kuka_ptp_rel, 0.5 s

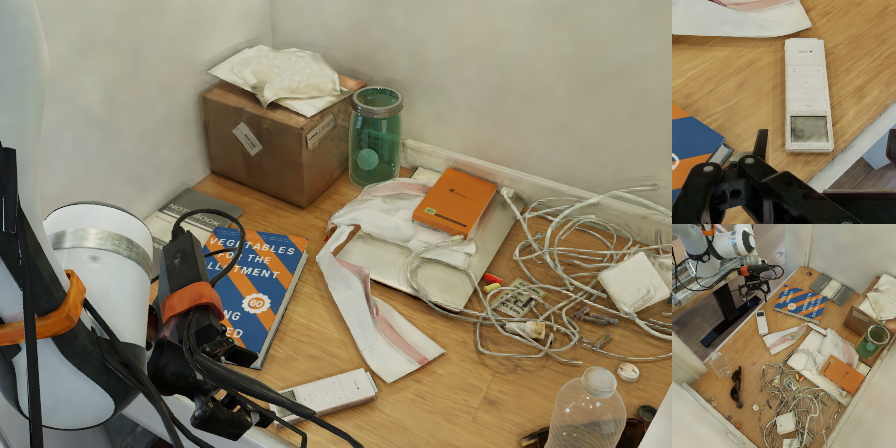R joints 12 8 6 -160 -120 142 -16, 399 45 64, 61 -36 -70, -50 -86 0, 84. Camera 116 -314 662, 59 51 -62, 66 -76 0

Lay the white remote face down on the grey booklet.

PTP_REL {A1 -0.04, A2 7.03, A3 -1.09, A4 4.08, A5 -4.63, A6 -1.73, A7 3.55}
GRIP(64.3)
